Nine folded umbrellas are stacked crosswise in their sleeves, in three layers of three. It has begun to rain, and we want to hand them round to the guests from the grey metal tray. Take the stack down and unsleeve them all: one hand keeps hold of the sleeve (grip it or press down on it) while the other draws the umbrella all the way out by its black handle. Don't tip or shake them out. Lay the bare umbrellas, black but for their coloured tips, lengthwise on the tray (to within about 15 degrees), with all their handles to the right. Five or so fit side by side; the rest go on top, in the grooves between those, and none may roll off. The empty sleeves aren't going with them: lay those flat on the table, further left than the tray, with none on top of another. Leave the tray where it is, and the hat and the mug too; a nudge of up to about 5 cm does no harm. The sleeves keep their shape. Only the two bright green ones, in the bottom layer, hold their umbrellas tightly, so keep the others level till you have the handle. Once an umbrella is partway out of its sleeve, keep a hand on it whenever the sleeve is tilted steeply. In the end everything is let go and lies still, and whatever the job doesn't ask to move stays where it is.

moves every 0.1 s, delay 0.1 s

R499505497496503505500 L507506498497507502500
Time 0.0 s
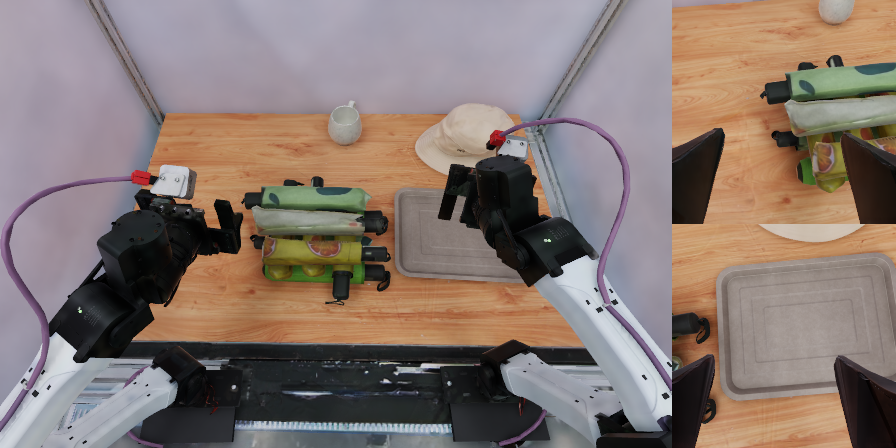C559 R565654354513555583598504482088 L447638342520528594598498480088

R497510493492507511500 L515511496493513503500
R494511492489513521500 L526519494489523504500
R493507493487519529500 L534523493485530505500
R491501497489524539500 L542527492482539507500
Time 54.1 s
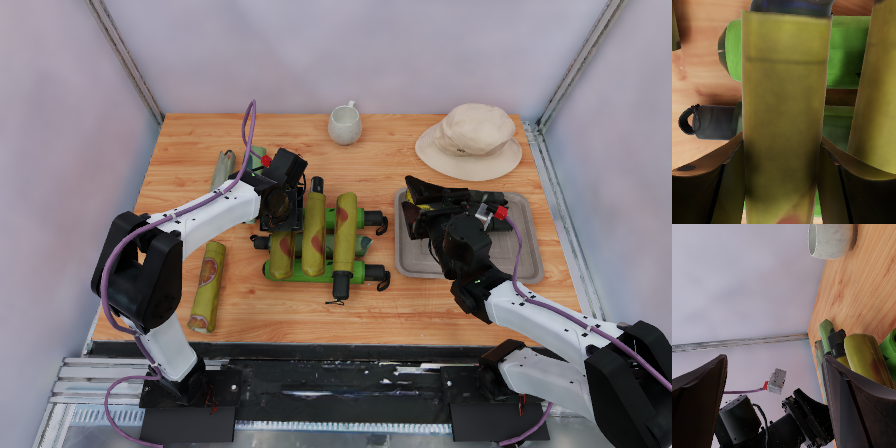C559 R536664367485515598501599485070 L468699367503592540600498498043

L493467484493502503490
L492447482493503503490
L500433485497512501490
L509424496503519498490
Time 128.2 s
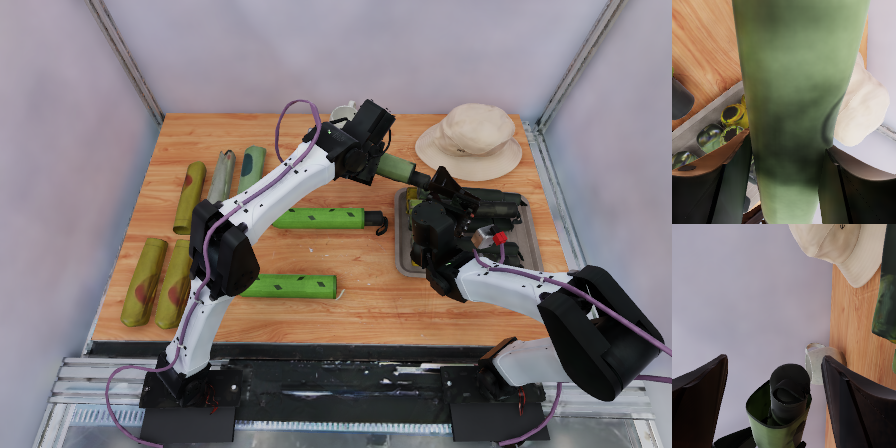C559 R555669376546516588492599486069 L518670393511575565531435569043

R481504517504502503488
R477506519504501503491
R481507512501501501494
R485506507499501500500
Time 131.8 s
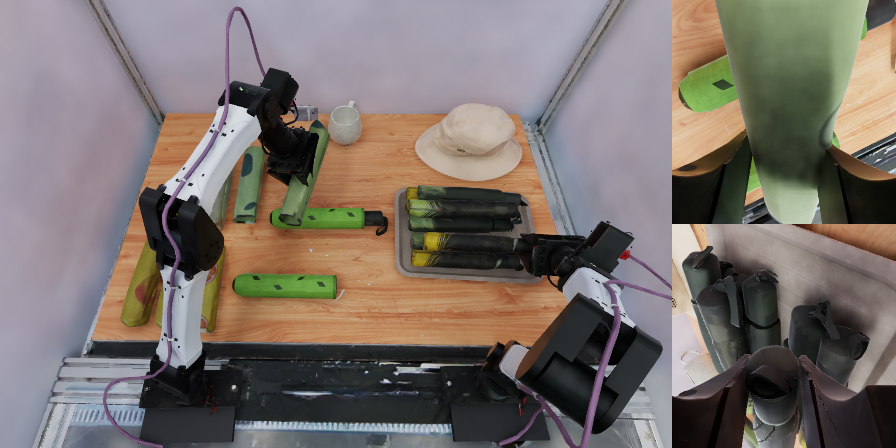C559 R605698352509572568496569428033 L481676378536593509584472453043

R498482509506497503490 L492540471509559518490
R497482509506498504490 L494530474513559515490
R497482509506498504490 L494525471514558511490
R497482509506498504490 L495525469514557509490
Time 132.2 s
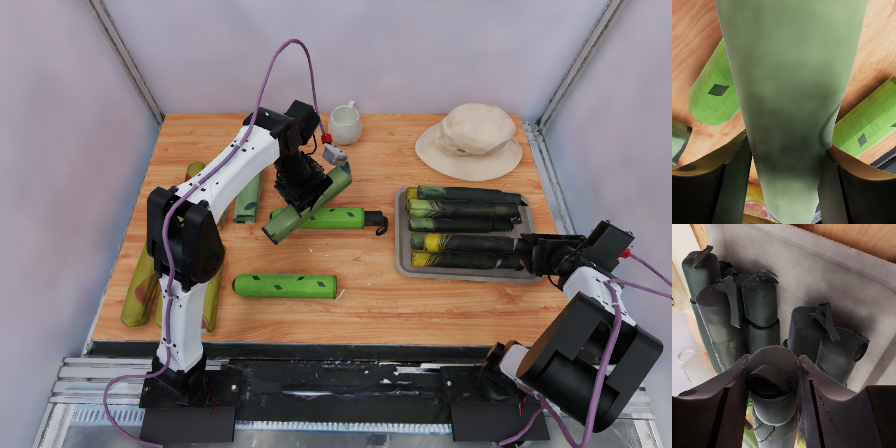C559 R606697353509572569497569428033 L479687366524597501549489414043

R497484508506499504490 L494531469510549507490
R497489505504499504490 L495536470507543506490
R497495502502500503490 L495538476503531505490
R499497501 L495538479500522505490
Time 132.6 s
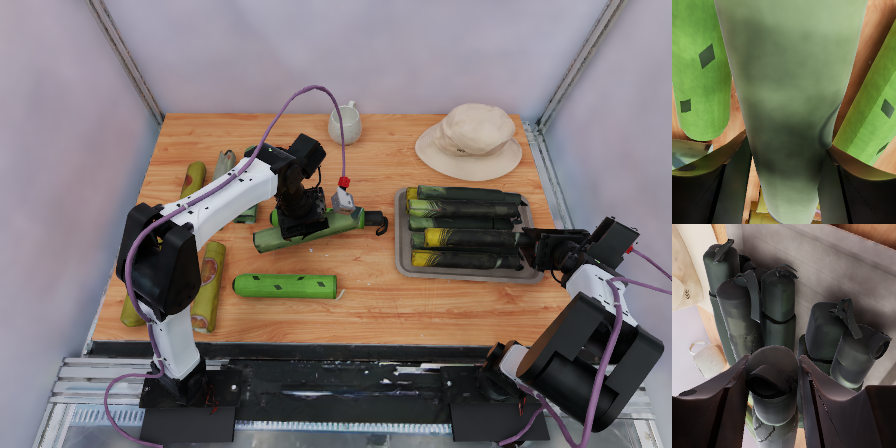C559 R605694355505569572496572431033 L476695354520598501507500400043

L495528486497513505490
L495519489496507504490
L496512492495504504490
L495512491495503504490
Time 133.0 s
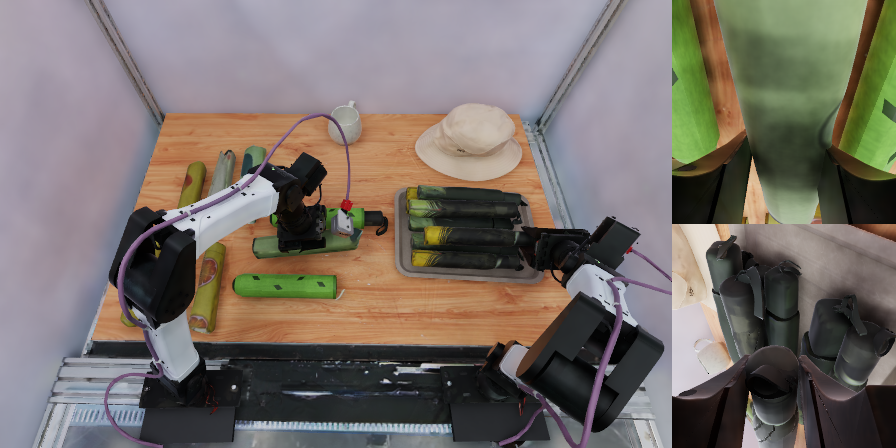C559 R605694355505569572495573431033 L476698354519598502500502400043

L494512489494502504490
L494512489494502504490
L494512489494502504490
L494511489494502504490
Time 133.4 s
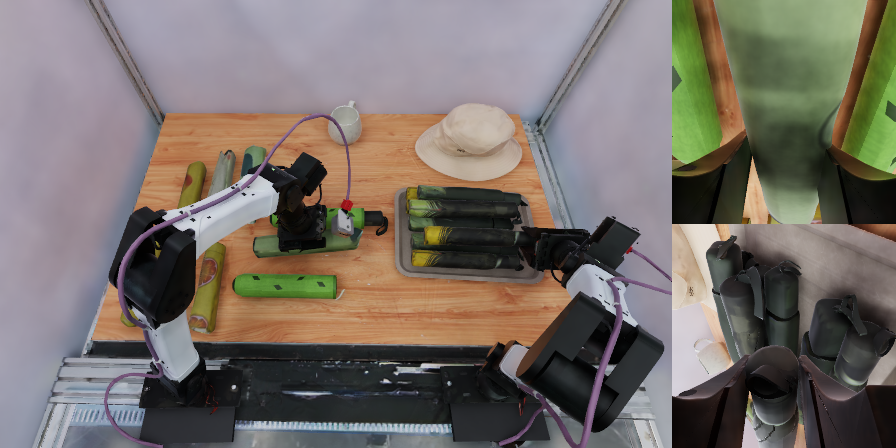C559 R605694355505569572495573431033 L476699354519598502500502400043

L494511489494502504490
L495509490494501504490
L496509491495501503490
L497508494496500503490
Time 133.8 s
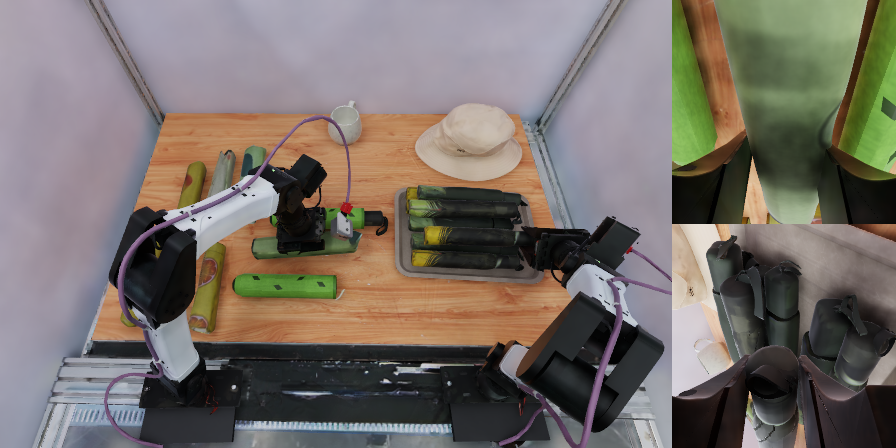C559 R605694355505569572495573431033 L475699352517598499498500400043

L498507496497500502490
L499506498
L500503500
hold
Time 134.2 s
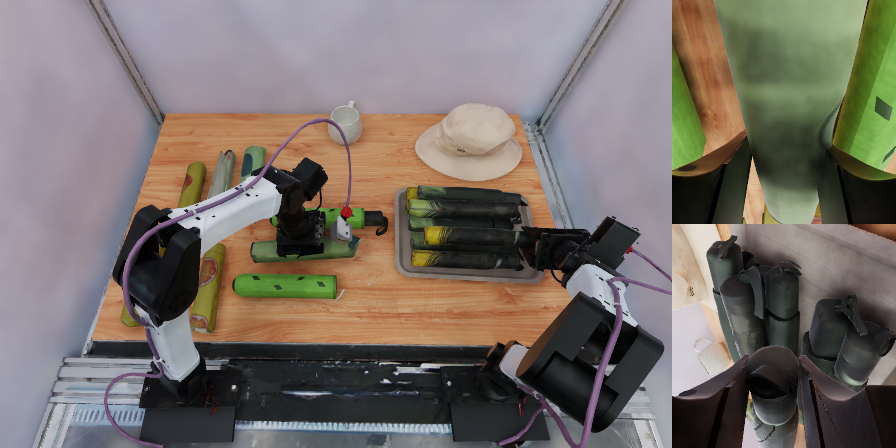C559 R605693355505569573495573431033 L475701351515599496498497400043

hold
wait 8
R504502509502502499490 L501505504502499501490
R509504518504504497490 L502511507504498503490
R509513532505504497490 L502522507504498505490
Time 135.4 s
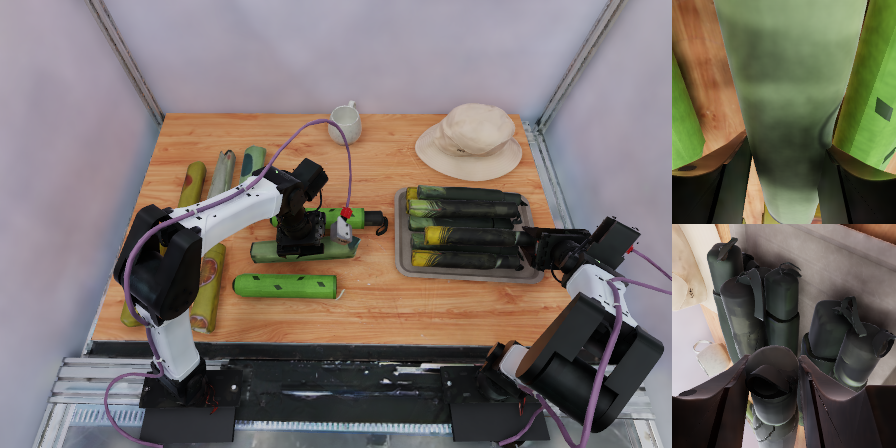C559 R606693356508568573496573432033 L475702351514599497498497400043

R508522542504503498490 L502530505503498506490
R502527537502501501490 L499530501501498506490
R500522529501501501490 L498525499500498505490
R500510516502500501514 L498512498499498502516
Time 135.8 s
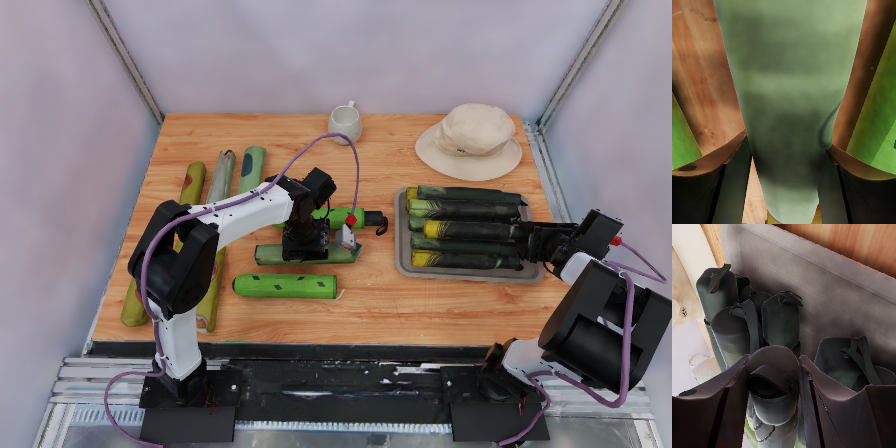C559 R607702364507570571495572430033 L475710351508600497497498400043

R497504507502499501508 L498503498499499499516
R491500492499497504507 L494490492497499500515
R485501479496495505500 L491480487495499502500
R486490470497496505500 L492463487495500501500
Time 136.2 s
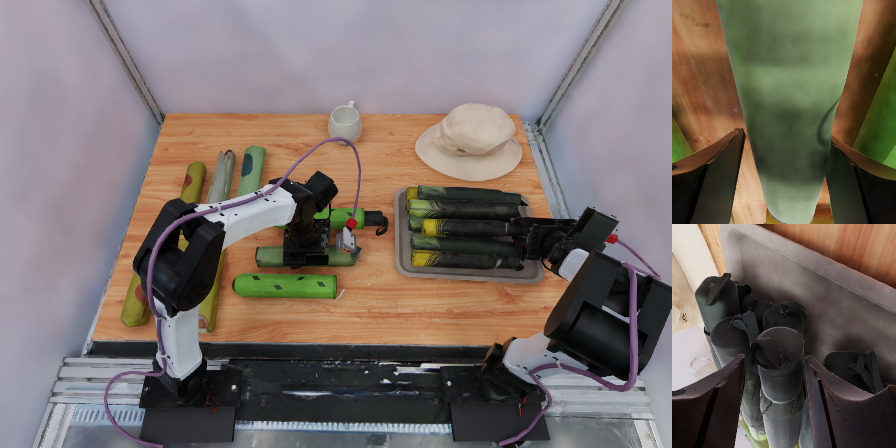C559 R606702364506569572494572431042 L474711351506600496497496400057

R488479465499497503500 L496446491496500499500
R487475480505500500500 L506447506499501492500
R484479495509502498500 L513454516501501487500
R464484509513501499500 L521468531501501482500
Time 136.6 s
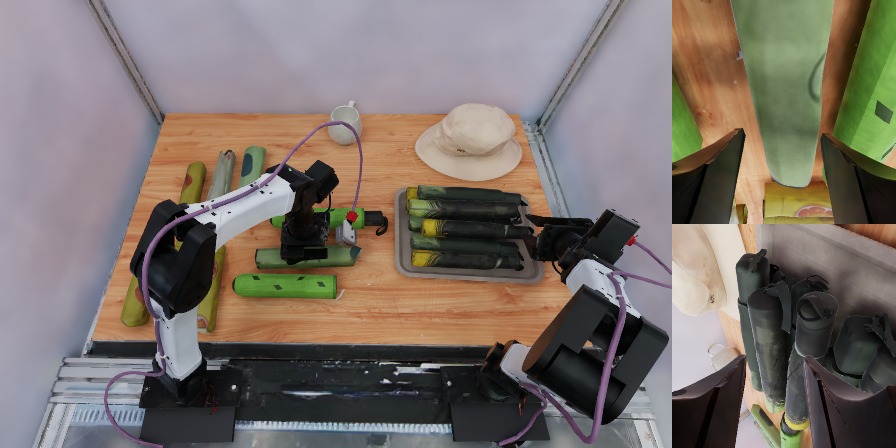C559 R606688360509561579497579439041 L476699352508600495496495400057

R450484517517500501500 L525477545500501478500
R437474522524498501509 L526488557500500476517
R435463525529499501509 L526498560499500476517
R432462525530498502525 L519504545498501481513
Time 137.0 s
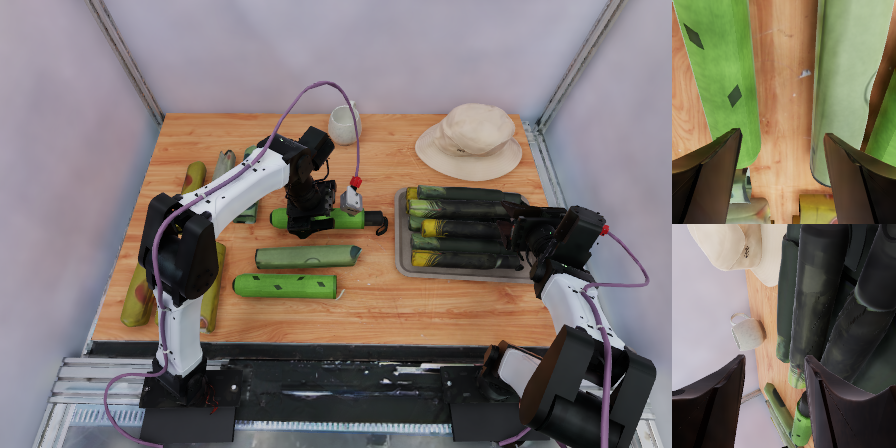C559 R585680367500544590501590456049 L483694368527596497498498400073

R431462524529498504519 L516503535499501484500
R439470520524498504516 L510498519500502489500
R446480517519499505500 L507494510501502492500
R463497511511500503500 L504493505501501494500
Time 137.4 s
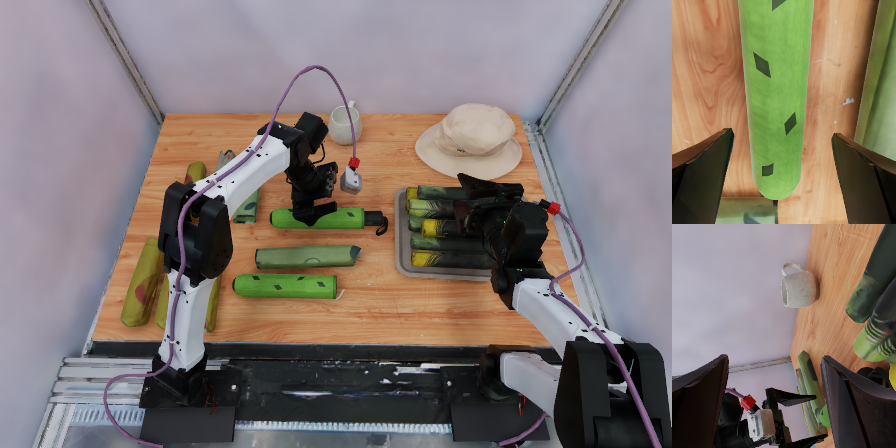C559 R560669374488520597502598480069 L486696376535594496498496400074

R473508507505500502500 L503494504501501495500
R490511503 L503494504501501495500
R499511501500504500500 L503494505501501495500
R502510500500504499500 L503494504501500495500
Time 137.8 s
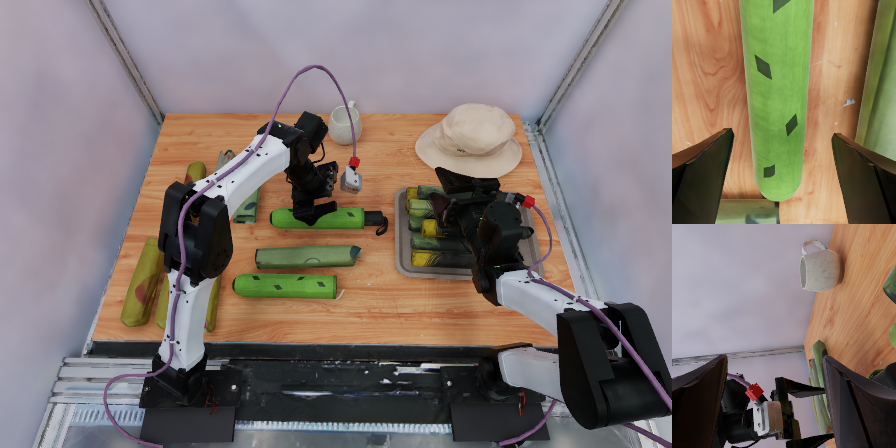C559 R553668377484515598501599485069 L486696376536593495497496400074

R503512499499504499500 L502494505501500496500
R502513499498503498500 L502495505501500497500
R502515499497503498500 L502495504
R502515498497502498500 L502497502
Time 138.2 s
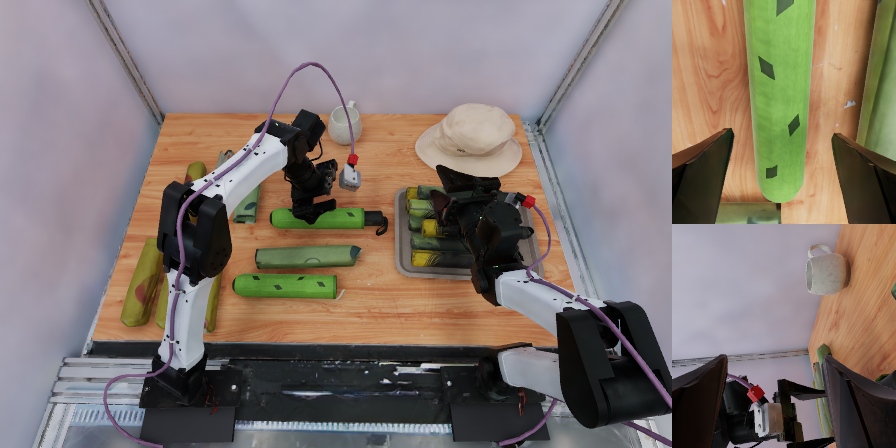C559 R553667377486513598500599487069 L487695377539592496497497400074

R502514498497501499500
R501508498
R500502500
hold
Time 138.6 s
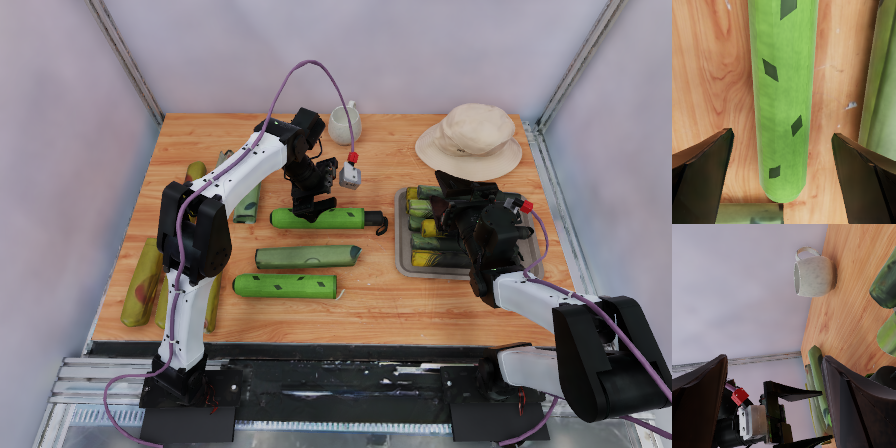C559 R553671376488516598501599484069 L487695377539592496497497400074

hold
hold
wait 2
L506512505502499500500
L512522510504498500500
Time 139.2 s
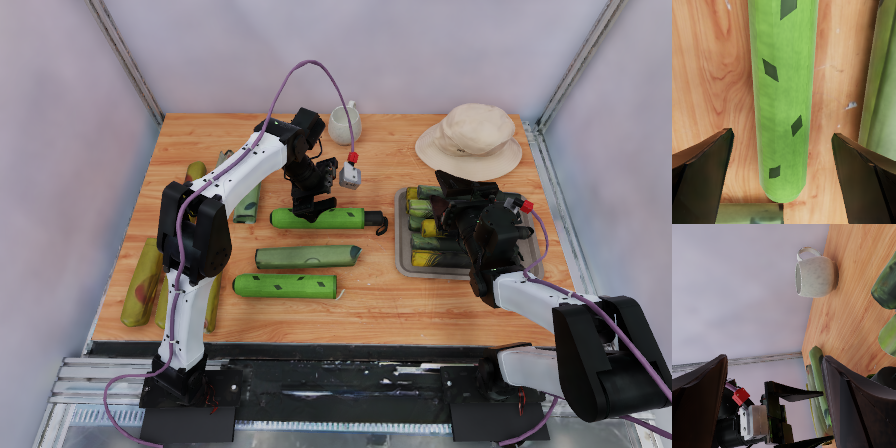C559 R553671376488516598501599484069 L487695377539592496497497400074

L517536510503498500500
L517550505501497501500
L516554497498498503500
L513549493497498503500
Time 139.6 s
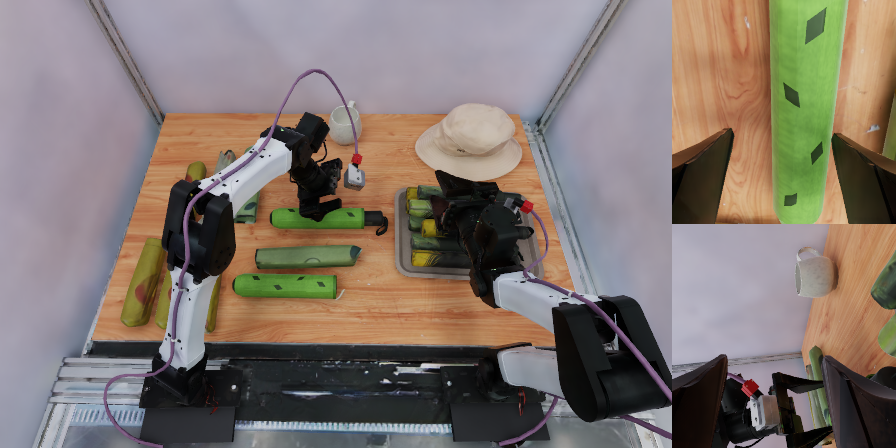C559 R553671376488516598501599484069 L491704380541591499497500400074

L510534495498498503500
L506526496499498502500
L500516495498498503500
L496510493497499503500
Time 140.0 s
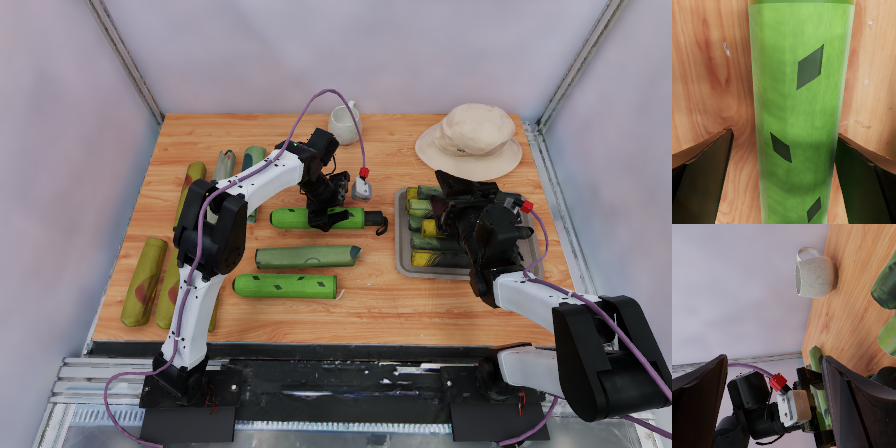C559 R553671376488516598501599484069 L495710379542591498497499400074

L495508493497499503500
L496508493497499503500
L496508493497499503460
L496508493497499503460
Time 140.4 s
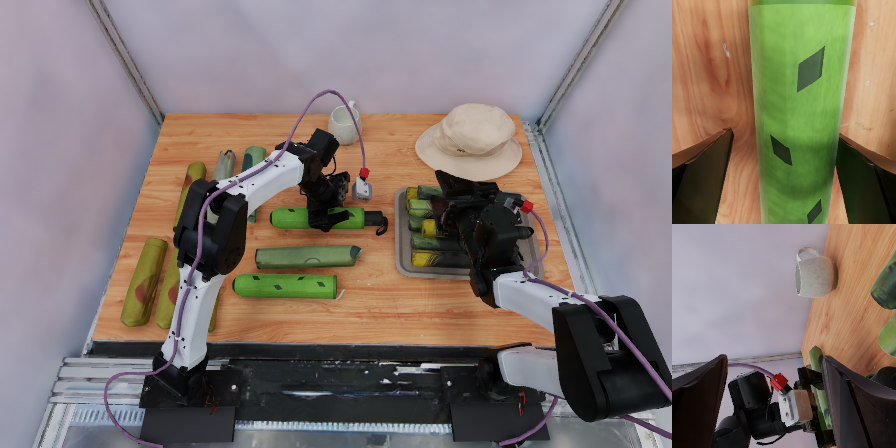C559 R553671376488516598501599484069 L494710378542591497497498400065

L496508495498499503460
L497507499500499503472
L496507499500499503472
L496507499500499503472
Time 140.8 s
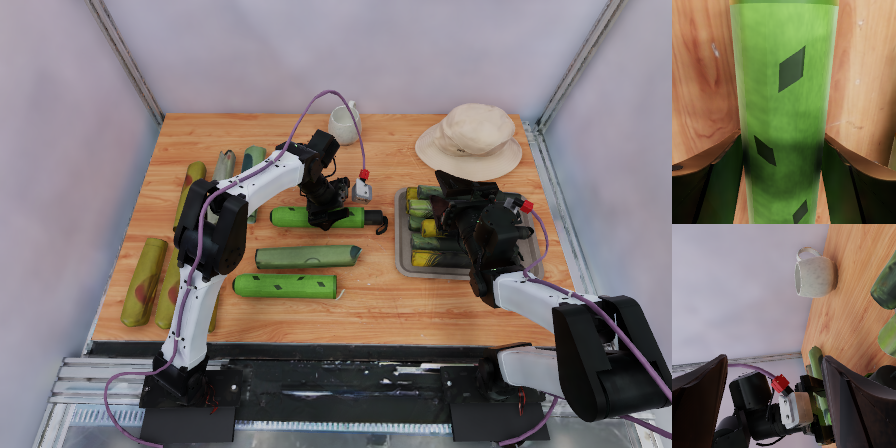C559 R553671376488516598501599484069 L494710377541591496497497400053

L493497494498499504490
L490488488495499505490
R502500501500502500500 L490467485495497506490
R504499502500504500500 L490447483496495507490
R499499502500507500500 L494430482499492505490
R494499502500509501500 L504417484503490500490
R476499500500510500500 L512407480508489496490
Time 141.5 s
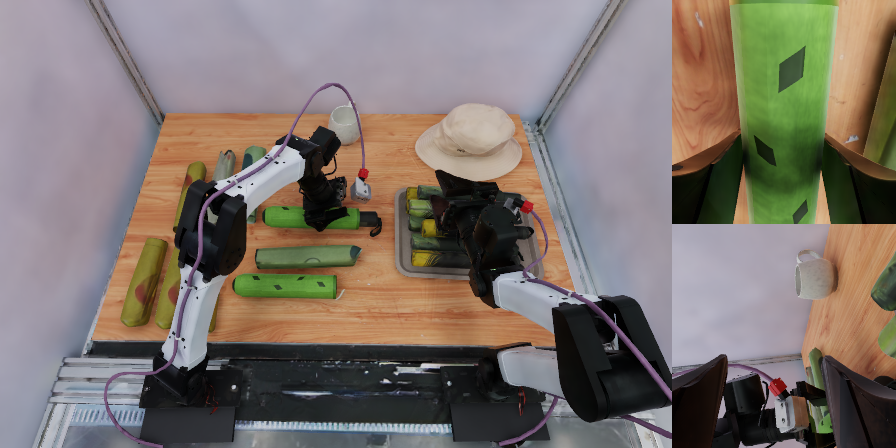C559 R552671376489516598502599484069 L491705374531595493503492400053

R464499498500510501500 L516397475511488494490
R459498496500508501500 L517400476512489492490
R462498496500507502500 L515409478511491492490
R479498499500506502500 L511431487508494492490
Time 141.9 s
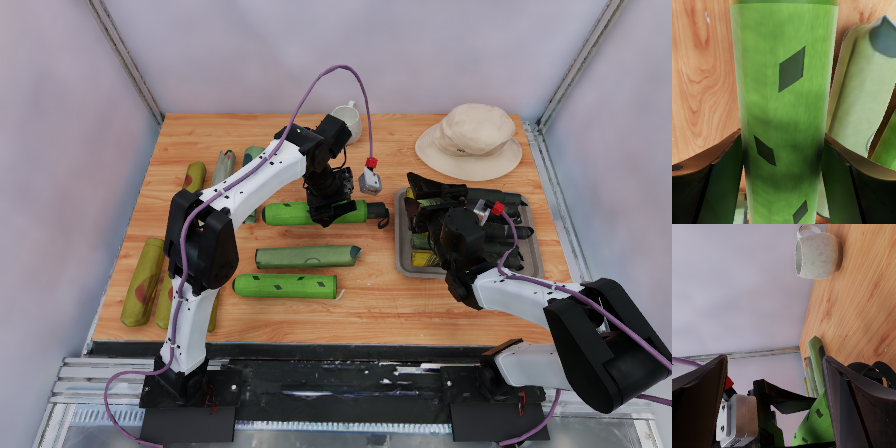C559 R535671375488516598503599484069 L496686368532595503511499401053

R490499500500505502500 L506450493506497493490
R501499501500504502500 L502462496505498494490
R503500501500504502500 L502464498505499493490
R503500501500503502500 L503464498505499493490
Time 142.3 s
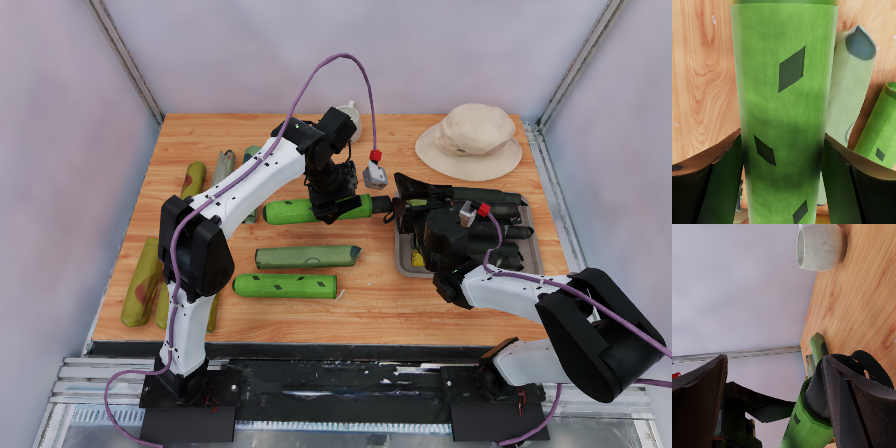C559 R532671375490516598503599484069 L496683366532595504513500401053

R503499501500503502500 L503463498505500493490
R502499500500503503500 L503463498506500493490
R502498500500503503500 L503464498506500493490
R502498500500502502500 L503468499505500493490
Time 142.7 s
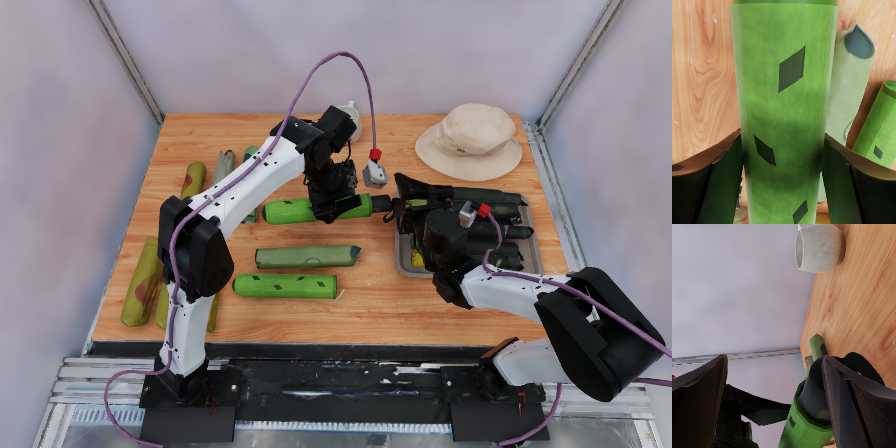C559 R532671375491516598502599484069 L496680366533594506514501401053

R502499500 L504477500504500495490
L504491500501501497490
L503505499
L502512499497501501490
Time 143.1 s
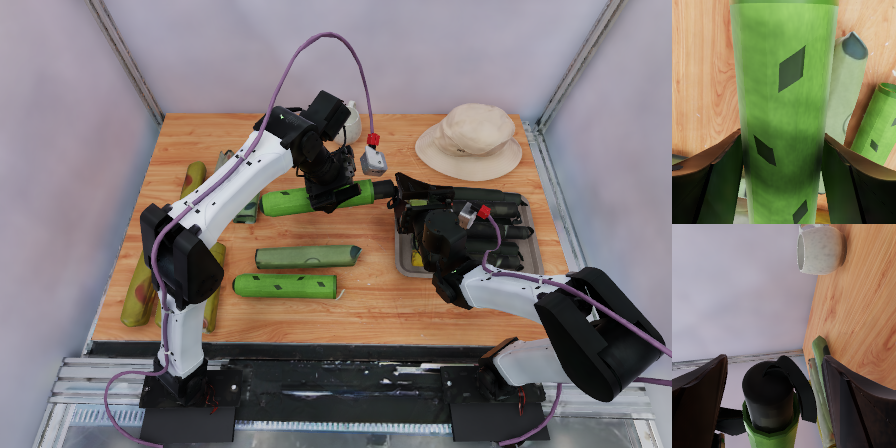C559 R533671375492516598501599484069 L497671366539592511514506401053

L501512499
L501511500
L501511500
L501511500
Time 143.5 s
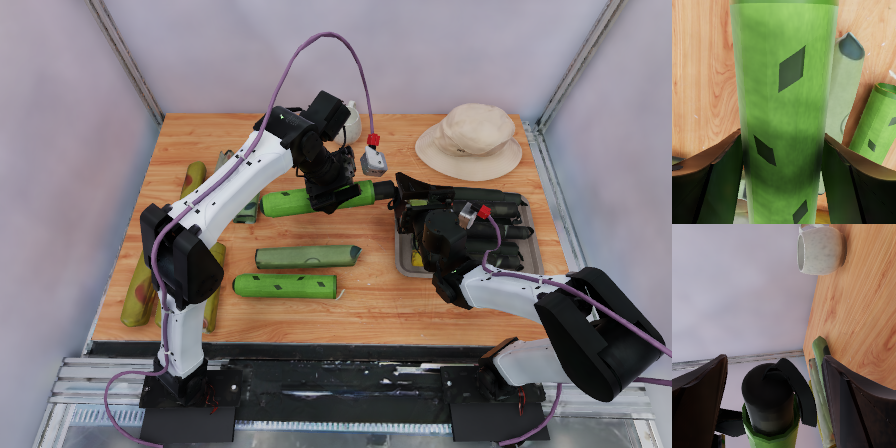C559 R533671375492516598501599484069 L497671366539591510514505401053

L500511501
L500510501
L500508501
L501504501
hold
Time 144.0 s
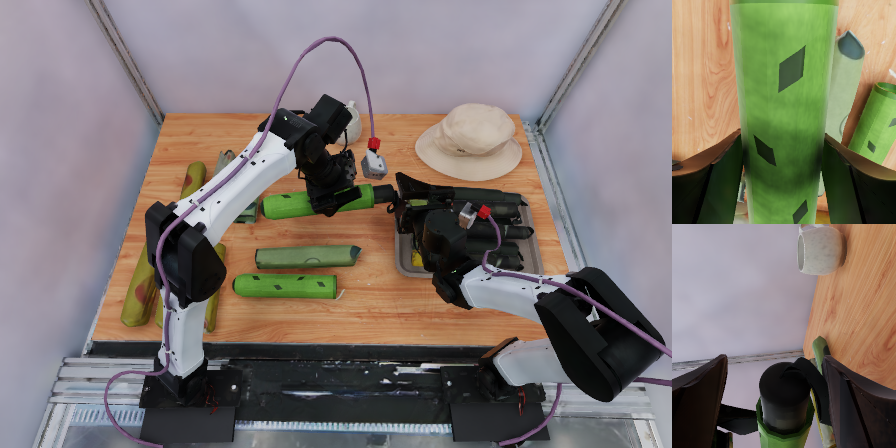C559 R533671375492516598501599484069 L497674366537592508514503401053

L501498501
L501497501
L501498501
L500498501
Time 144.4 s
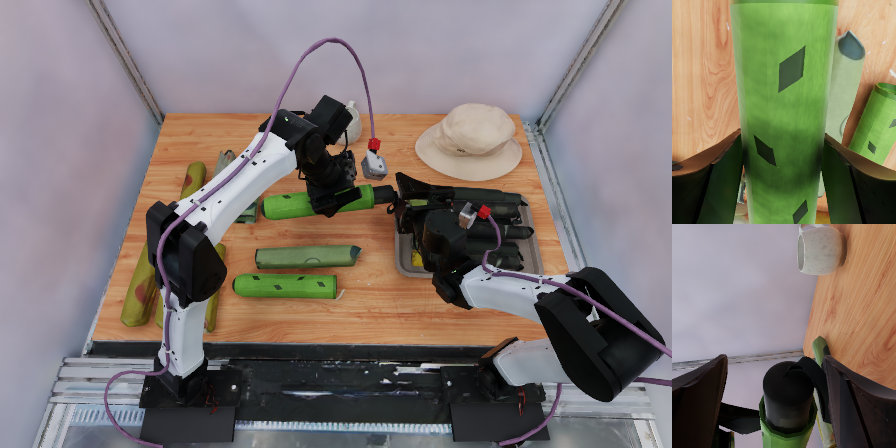C559 R533671375492516598501599484069 L497674366538592508514503401053

L500498500
L500498500
L500498500
L500498500
L500498500
R493499502501502502494 L500498500
R486497505503504504494 L500498500
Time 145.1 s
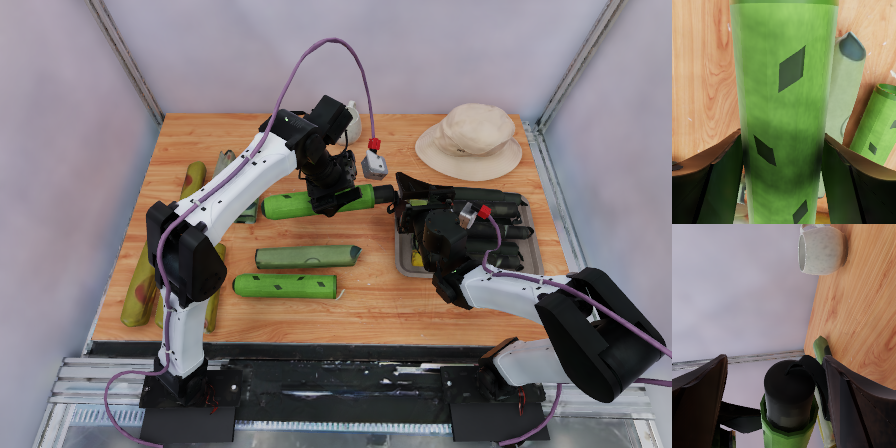C559 R533671375492516598501599484069 L497674366538592508514503401053

R477501505502504504488 L500498500
R470504506502503504492 L500498499
R469505502500500502494 L501498499
R479507501498501501500 L500498499
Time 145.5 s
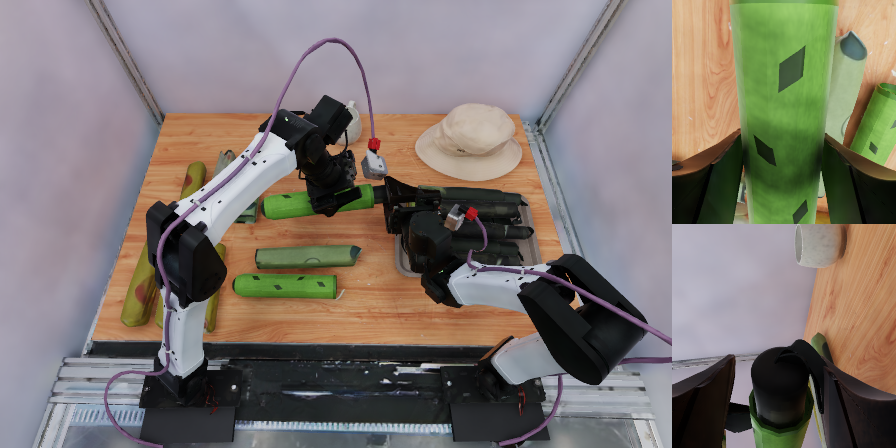C559 R524673375491516598501599484057 L497674366537592509514504401053

R490504501499502500500 L500498499
R496503501500501500500 L500498499
R498504502500501500460
R498504502500501500460
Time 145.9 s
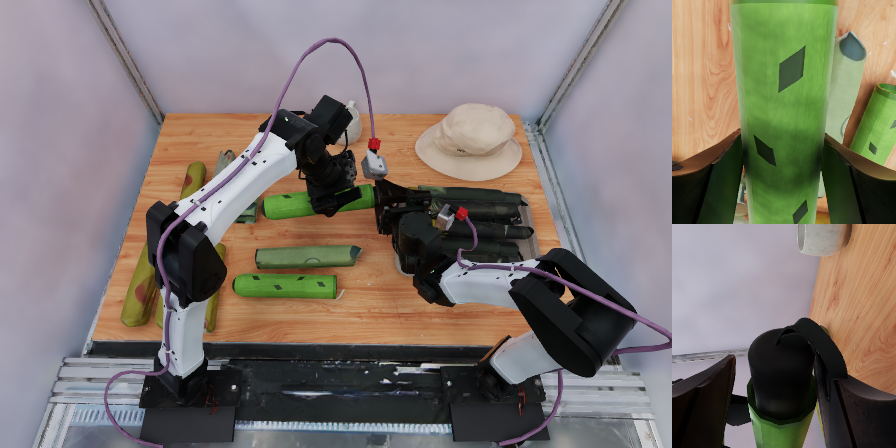C559 R522673375491517598502599484048 L497674366538592509514504401053

R497501502500500501463
R497499502501500501470
R497499502501500501469
R497499502501500501469
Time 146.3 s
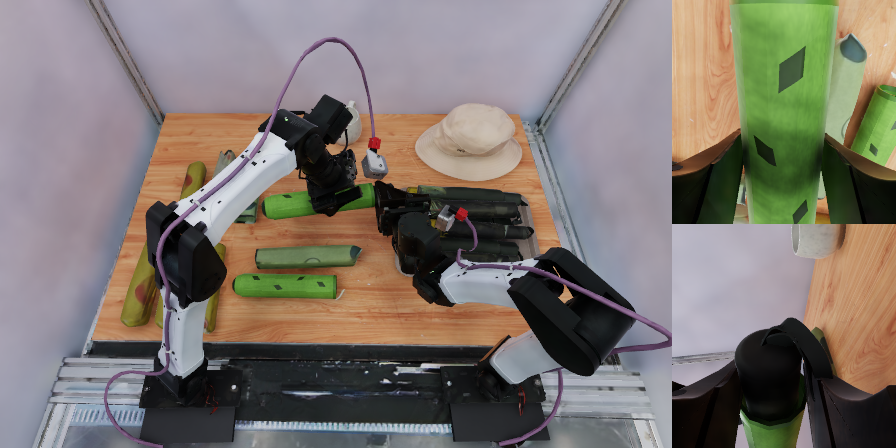C559 R522674375492517598502599483042 L498674366538592509514504401053

R499497502502498501490 L497498501501501499490
R500495501502496501490 L495496502502502497490
R509494502502495501490 L486496500502503497490
R516494502503494501490 L478495498502503497490
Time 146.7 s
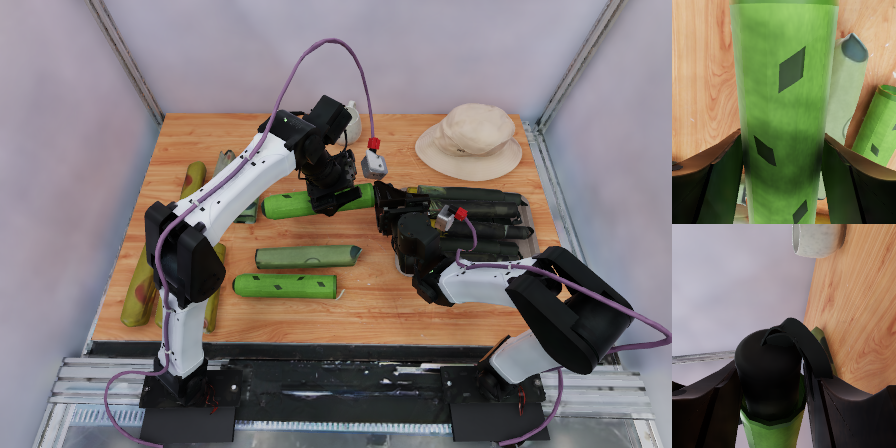C559 R522674375490517598502599483042 L497674367539592510514505401053

R529494504503495500490 L467496493501504498490
R543496505502498499490 L454496489499503500490
R555499507 L439497488499502504490
R568503512500507498490 L425501485497500508490
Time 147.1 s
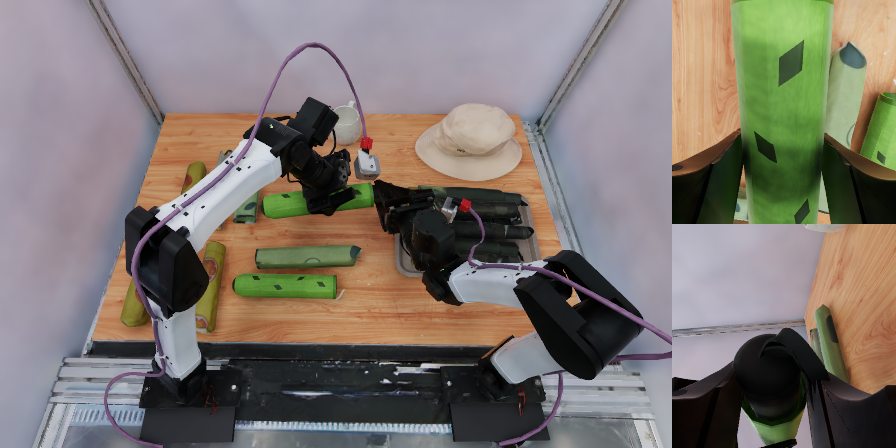C559 R522670374472513595502599487041 L496671366551585511507509401053

R580510517498513497490 L412507481494497513490
R585514520497516496490 L405512476490495516490
R588515521496519496490 L403515476490493519490
R585514519496518496490 L406517476489492519490
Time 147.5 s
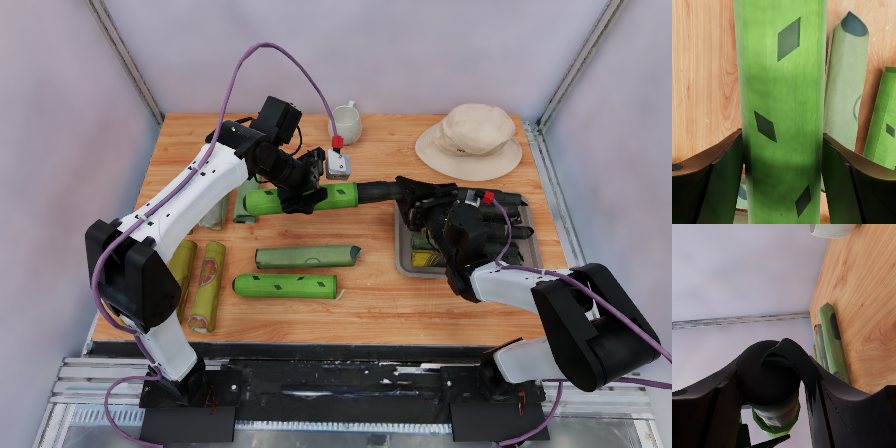C559 R537670377471513595500599487041 L482669365554583512506511401053

R578511516497518495490 L414518477490492519490
R572509514498518495490 L420517478490492518490
R561506511499517496490 L433517480490493517490
R539498506501512499490 L456516483491496512490
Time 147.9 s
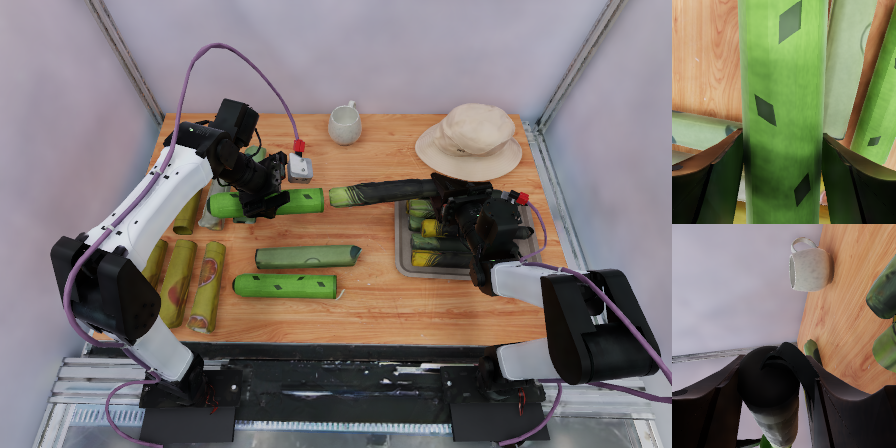C559 R560676381488520597504598480041 L461669362545588514513509401053

R515489502504504502490 L477516489492498508490
R502486500505501503490 L486517491492499506490
R501484500506500504490 L489516492493499506490
R499484500506500505490 L489515493493498506490
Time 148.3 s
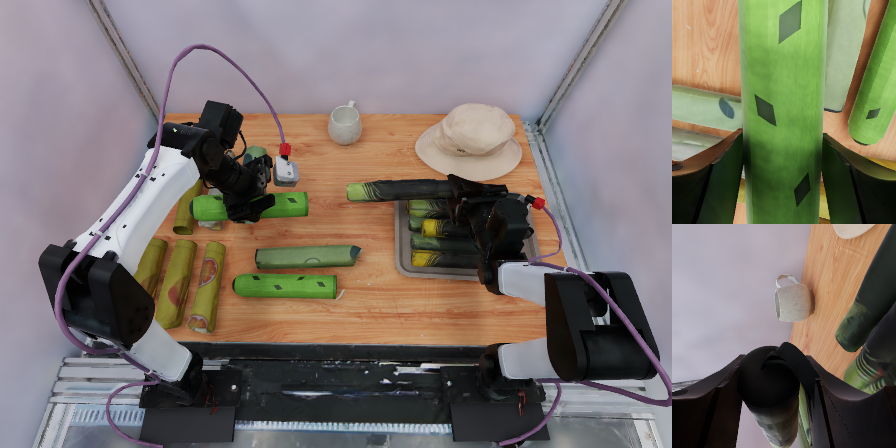C559 R563678382492522597505598479041 L459670361543589513512509401053

R500484500506500505490 L489515493493498505490
R499484500506500505490 L490515493493498505490
R500484500506500505490 L491514494494498505490
R500485500505500504490 L493511496495498504490
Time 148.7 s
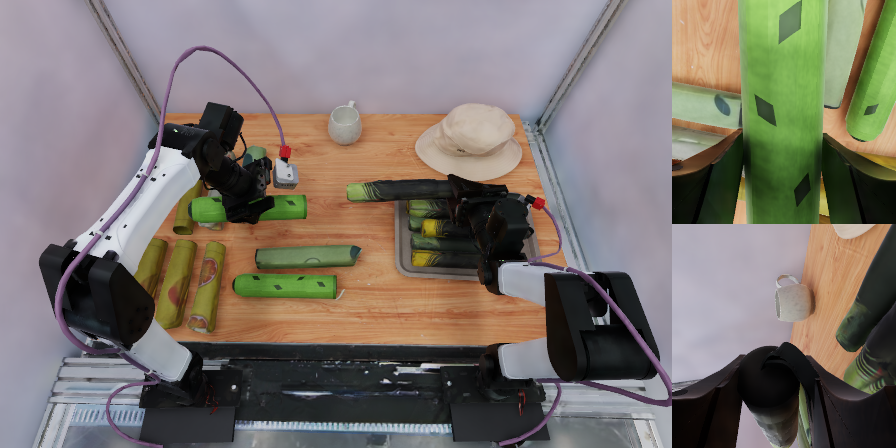C559 R563677382492521597504598479040 L457671360540591511512506401053

R499486500505500504490 L495509499496499502490
R499489500503500502490 L497507501497499501490
R499492500 L499505501
R500495499 L501502501
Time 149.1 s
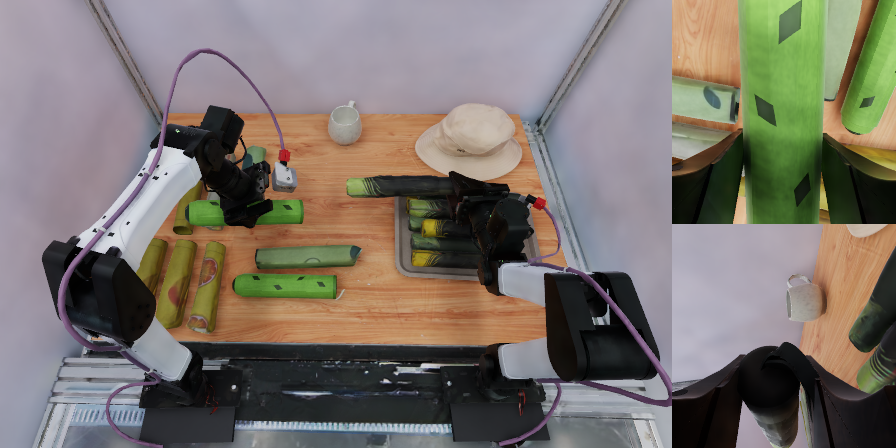C559 R563675382492517598501598483040 L455673359538592508514503401053

R500497500 L502499501
L502498501
L502498501
L502498501
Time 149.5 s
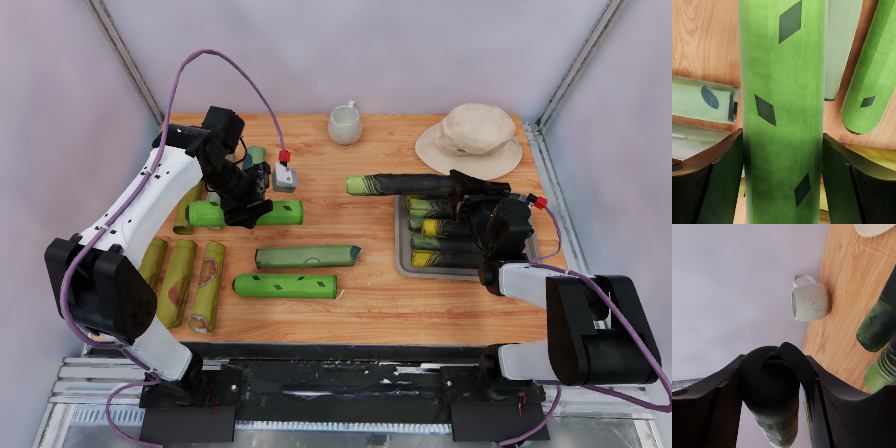C559 R563673382492516598501599484040 L455674359538592508514503401053

L502498501
L502498501
L501498501
L502498501
L501498501
L501498501
L501498501
L501498501
